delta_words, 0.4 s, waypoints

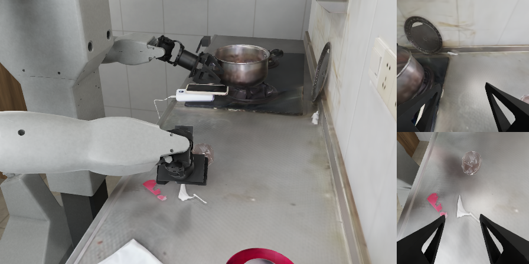R -34 539 729, 4 77 64, 100 1 -8, 70. L 71 442 1178, 90 39 -19, -21 1 -98, 89. Camera 619, 0 49 87, 100 0 0

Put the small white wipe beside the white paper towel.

R left 9 down 60 away 40 tipaway 1 ccw 1 open 1 L close 1
